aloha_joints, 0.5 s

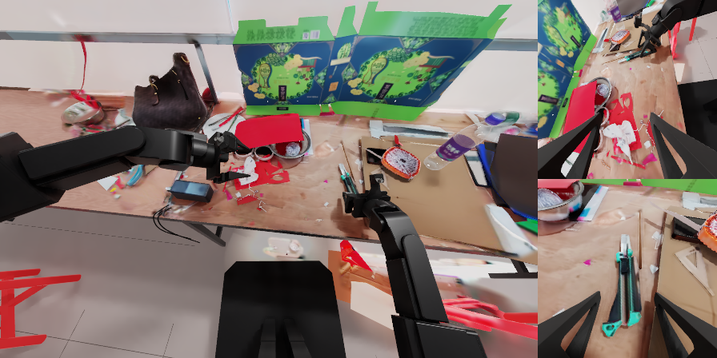R joints 15 6 -9 -103 -8 11 38, 465 -260 27, 77 5 -63, 7 -100 0, 77. L joints 55 -54 -79 109 37 -27 -15, 478 95 204, 22 -79 -58, -94 -1 -34, 68. Torso joints 38. Base. Camera 216 28 566, 50 2 -86, 0 -100 -2
[0.969, -0.942, -1.381, 1.908, 0.643, -0.478, -0.265, 0.68, 0.264, 0.113, -0.157, -1.800, -0.144, 0.195, 0.665, 0.77, 0.038, 0.000, 0.000, 0.000]

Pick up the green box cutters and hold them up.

[0.969, -0.942, -1.381, 1.908, 0.643, -0.478, -0.265, 0.68, 0.257, 0.112, -0.153, -1.766, -0.138, 0.196, 0.639, 0.76, 0.038, 0.000, 0.000, 0.000]
